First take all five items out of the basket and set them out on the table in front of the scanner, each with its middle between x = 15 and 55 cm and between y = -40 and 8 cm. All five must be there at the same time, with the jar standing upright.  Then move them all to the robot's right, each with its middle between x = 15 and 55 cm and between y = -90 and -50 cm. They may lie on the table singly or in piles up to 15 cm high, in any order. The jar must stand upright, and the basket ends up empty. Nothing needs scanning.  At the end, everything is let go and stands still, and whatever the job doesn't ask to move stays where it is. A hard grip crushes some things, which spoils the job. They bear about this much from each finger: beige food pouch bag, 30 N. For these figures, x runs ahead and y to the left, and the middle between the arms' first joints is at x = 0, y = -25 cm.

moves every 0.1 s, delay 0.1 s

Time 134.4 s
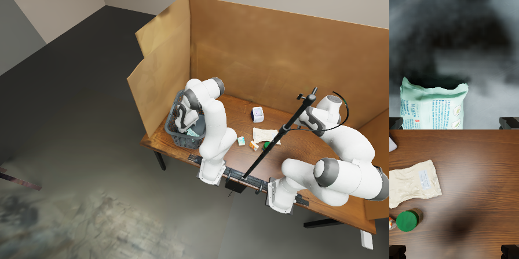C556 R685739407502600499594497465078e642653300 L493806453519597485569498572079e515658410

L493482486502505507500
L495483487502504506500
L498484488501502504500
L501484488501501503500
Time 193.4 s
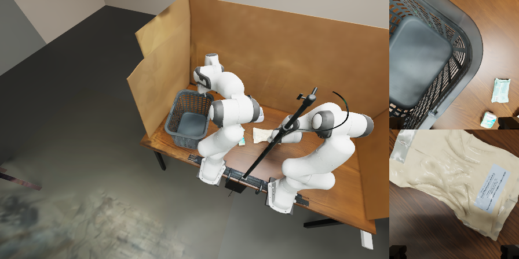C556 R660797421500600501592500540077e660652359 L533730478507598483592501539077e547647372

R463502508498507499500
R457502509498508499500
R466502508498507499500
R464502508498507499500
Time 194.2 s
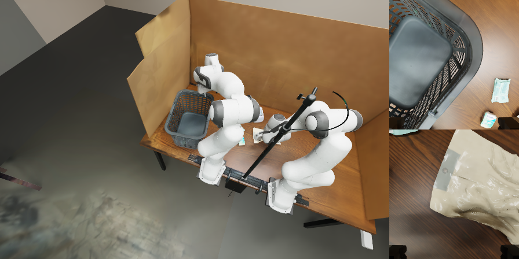C556 R637798424499600502595501530077e654654363 L533730478507598483592501539077e547647372

R463502508498507499500
R457503509497508498500
R466502507497506498500
R465502508497507498500
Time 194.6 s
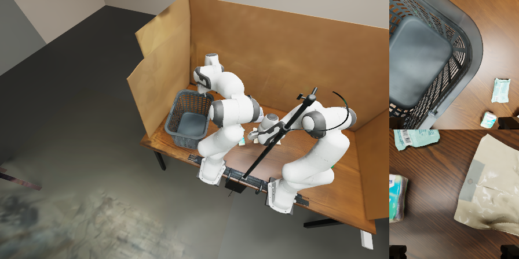C556 R626799425498600502597501525077e650655366 L533730478507598483592501539077e547647372

R464503509498507498500
R461503509498508498500
R468502508498506498500
R472502508498506497500
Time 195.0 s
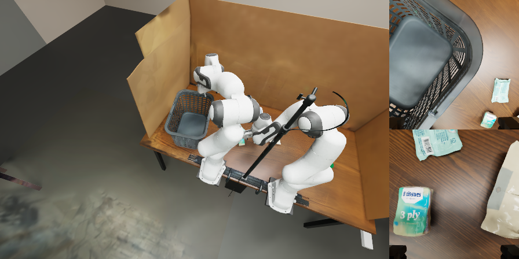C556 R614799426498600501598502520077e646657368 L533730478507598483592501539077e547647372

R477502508498506497500
R480502508498506497500
R483502507498505497500
R486501507499504497500
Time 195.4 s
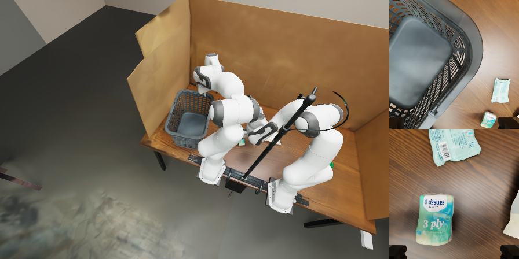C556 R606800427498600501599502516077e643658370 L533730478507598483592501539077e547647372

R489501507499504497500
R491500506499504497500
R492500506499504497500
R493500505499503497500
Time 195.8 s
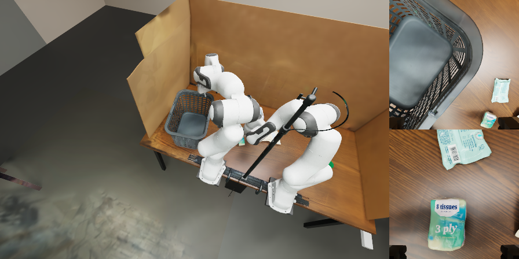C556 R602800428497600501599502514077e642659372 L533730478507598483592501539077e547647372

R493500505499503497500
R495500505498503497500
R498499505498503497500
R500499505499503497500
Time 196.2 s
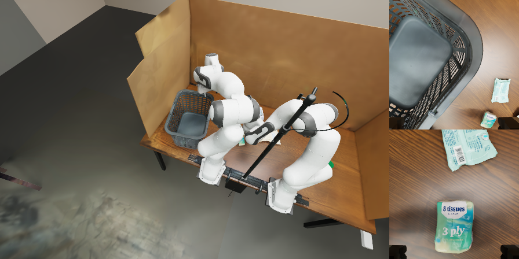C556 R599801428498600501599502514077e641660372 L533730478507598483592501539077e547647372

R501499504499502497500
R501499503499502497500
R501499503499502497500
R501499503499502498500
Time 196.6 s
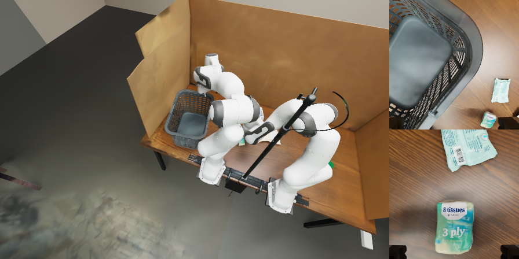C556 R599801428498600500599502513077e641660372 L533730478507598483592501539077e547647372

R501499502
hold
hold
hold
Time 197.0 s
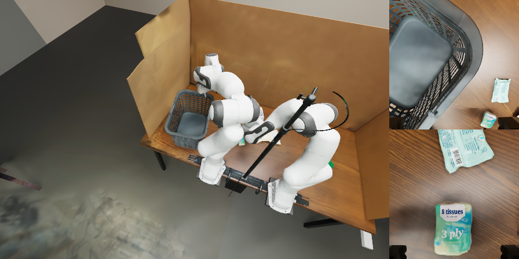C556 R599800429500600500599500511077e640660373 L533730478507598483592501539077e547647372

hold
R500515500500501500500
R499528500500503500500
R498533501500503500500
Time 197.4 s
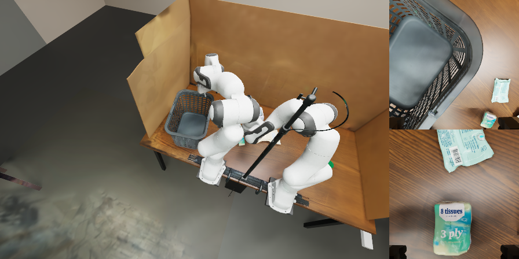C556 R600802429501600499599499511077e640661374 L533730478507598483592501539077e547647372

R496536502
R494533503
R494528503
R495521503502500502500
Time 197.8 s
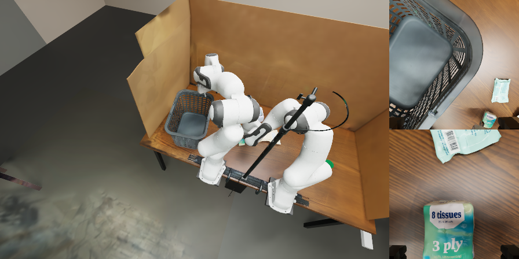C556 R600811428502600498600498508077e637666380 L533730478507598483592501539077e547647372

R495517503502500502500
R496513503503500502500
R496511503503500502500
R496510503502500502500
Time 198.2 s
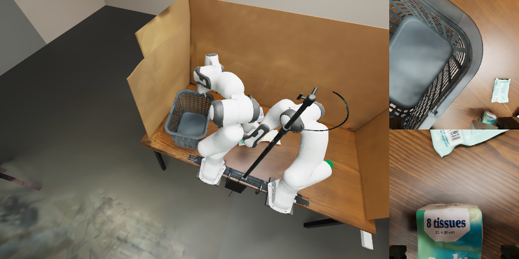C556 R600816429502600498600498508077e635670384 L533730478507598483592501539077e547647372

R496510502
R496510503502500502500
R496508503502500502500
R496506502502500502500
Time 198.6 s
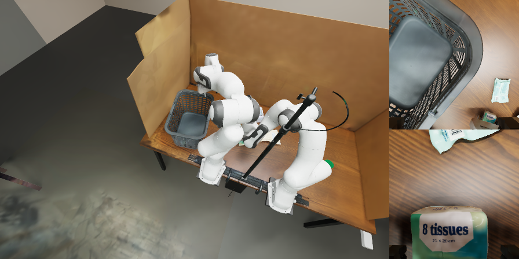C556 R600819429502600497600498508077e634672385 L533730478507598483592501539077e547647372

R496504502503500502495
R496502502503500502495
R496501502503500502494
R496500501502500502494
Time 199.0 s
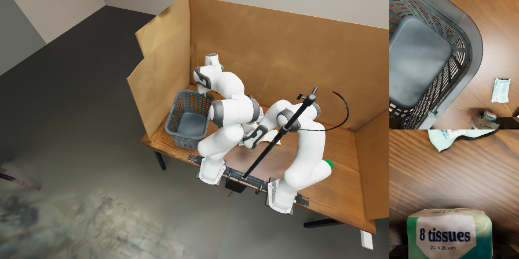C556 R600821429502600498600498508069e633673386 L533730478507598483592501539077e547647372

R497500501502500502494
R498500501502500502494
R499500500501500501494
R500500499500500500495
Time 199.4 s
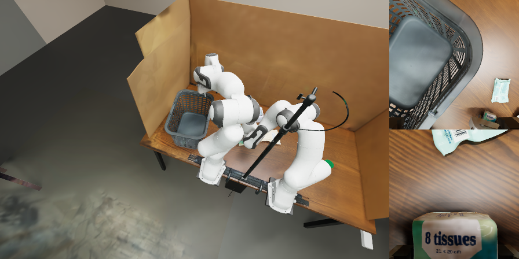C556 R599821430500600499600500508055e633673386 L533730478507598483592501539077e547647372

R500499498500500500494
R500499499500500500494
R501499499500500500494
R501499499500500500494
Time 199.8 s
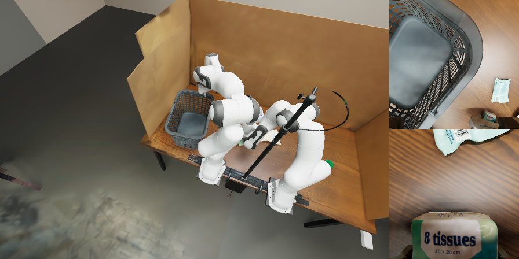C556 R599821430500600500600500508044e632673386 L533730478507598483592501539077e547647372

R501499499500500500494
R501499499500500500494
R501499499500500500495
R501499498500500500495
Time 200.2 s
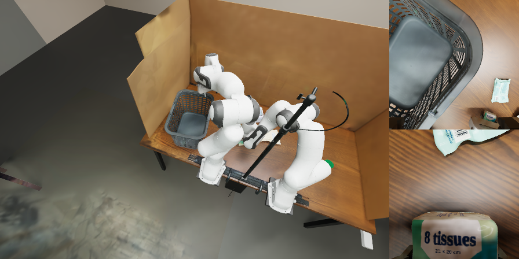C556 R599821430500600500600500508041e632673386 L533730478507598483592501539077e547647372

R501499498500500500507
hold
hold
hold
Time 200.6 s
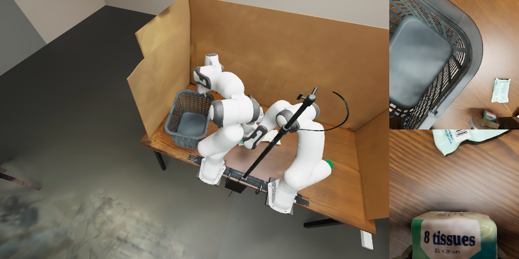C556 R599821429500600500600500508040e633673386 L533730478507598483592501539077e547647372

hold
R500493499
R500488499
R501470500
R501453501
R516452498499498500500
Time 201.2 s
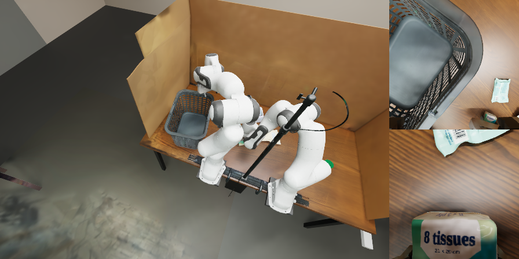C556 R599818429500600501600500508040e634671384 L533730478507598483592501539077e547647372

R531458496499495499500
R542468494498493499500
R549480491498492499500
R549488491498491500500
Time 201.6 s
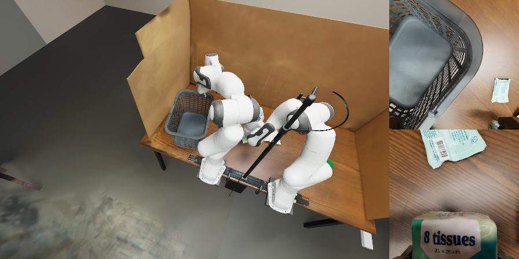C556 R606807429500600502599500512040e641663377 L533730478507598483592501539077e547647372

R549492491498490500500
R534494494499492501500
R533493496500492501500
R534493496500491501500
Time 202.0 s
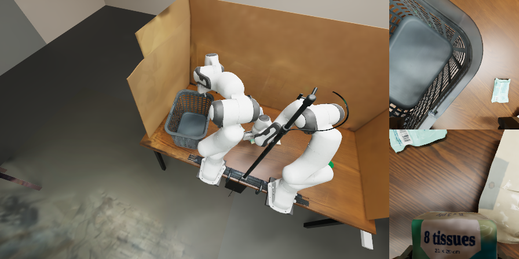C556 R621806426501600499598499518040e647660375 L533730478507598483592501539077e547647372

R540493496500490501500
R532493498501492501500
R535493498501491501500
R536493498501490501500
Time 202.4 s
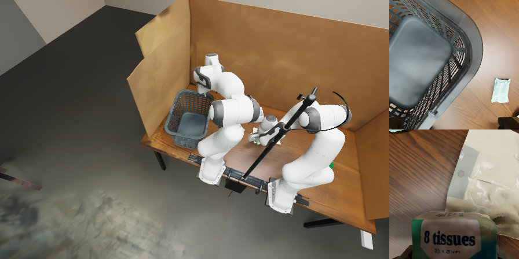C556 R632806425501600499597499524040e652659373 L533730478507598483592501539077e547647372

R542493497501489501500
R533494499501491501500
R535494499502491501500
R537494498502490501500
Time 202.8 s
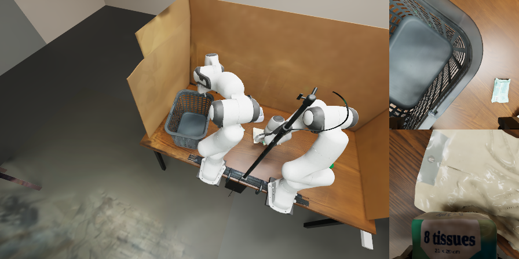C556 R643805423501600498595500530040e657658371 L533730478507598483592501539077e547647372

R542494498501489501500
R533494499501491500500
R535494499501491500500
R537494499501490500500
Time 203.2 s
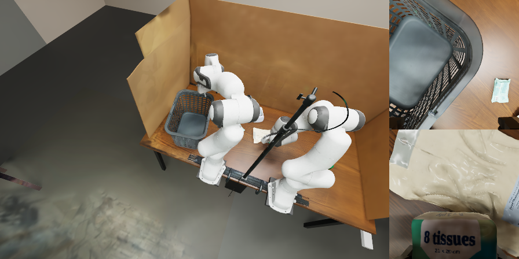C556 R655805422500600498593500537040e662657369 L533730478507598483592501539077e547647372

R543494498501489500500
R535494499501491500500
R536494498501491500500
R537495497501490500500
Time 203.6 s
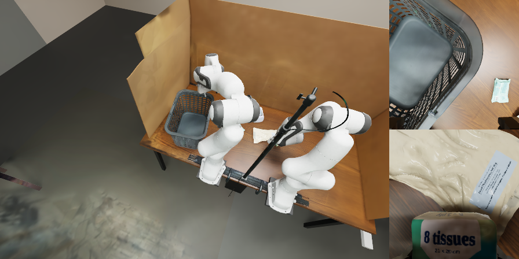C556 R666805420500600499590500543040e667657367 L533730478507598483592501539077e547647372

R542495496501489500500
R534495497501491500500
R535496493501490500500
R536496489501489500500
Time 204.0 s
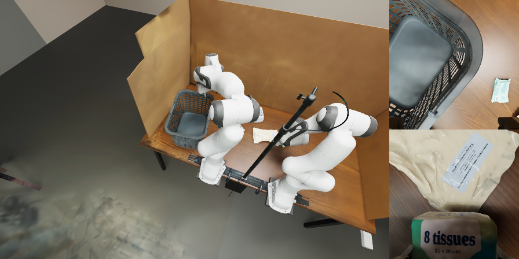C556 R677804418500600499587500549040e671657365 L533730478507598483592501539077e547647372

R540497485501488500500
R531497489501491500500
R530498484501491500500
R529498479502490500500
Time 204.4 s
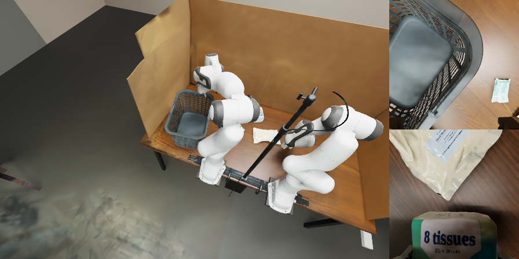C556 R688805414500600498583501555040e676656363 L533730478507598483592501539077e547647372

R533499473502489500500
R528499478502491500500
R528504477501491499500
R528509476501490499500
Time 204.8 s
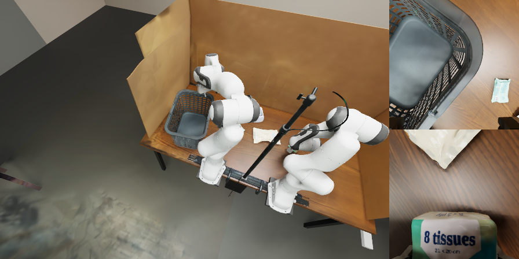C556 R695806406500600499579501561040e680657360 L533730478507598483592501539077e547647372

R528513475501490500500
R522513482501492500500
R514519491501494501500
R509523498501495501500
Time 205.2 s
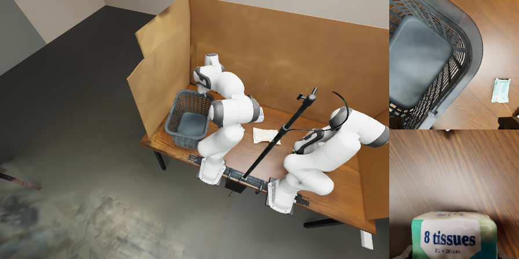C556 R702808398501600499576500565040e683658359 L533730478507598483592501539077e547647372

R505526503500496500500
R505526505500496500500
R506524508e515522527
R508521508
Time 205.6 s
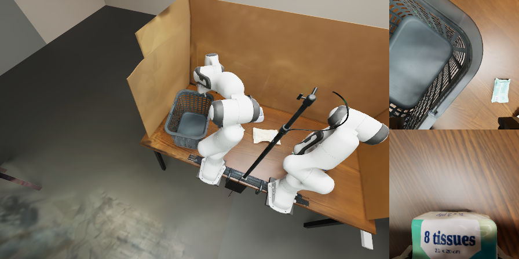C556 R702813396500600500574500567040e686661364 L533730478507598483592501539077e547647372

R510519508
R510518507
R509517508
R508517508
